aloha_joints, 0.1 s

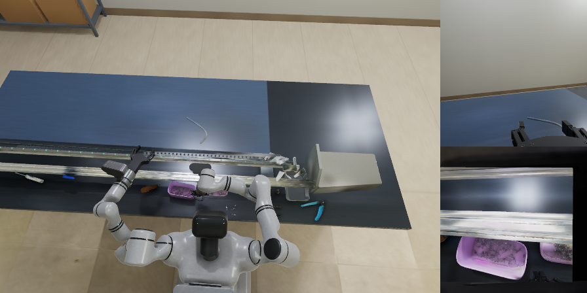R joints 85 113 -118 -77 -119 -92 257, 286 88 67, 9 18 -98, 7 -98 -17, 3. L joints -3 -111 38 120 109 78 -154, 427 337 269, 93 -23 -27, -24 -97 2, 66. Camera -95 -34 1325, 47 2 -88, 5 -100 0
[-0.049, -1.936, 0.666, 2.099, 1.909, 1.367, -2.691, 1.00, 1.476, 1.975, -2.067, -1.337, -2.083, -1.613, 4.493, 0.05]

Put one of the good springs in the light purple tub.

[-0.049, -1.936, 0.666, 2.099, 1.909, 1.367, -2.691, 1.00, 1.625, 2.047, -2.015, -1.138, -2.114, -1.491, 4.440, 0.00]
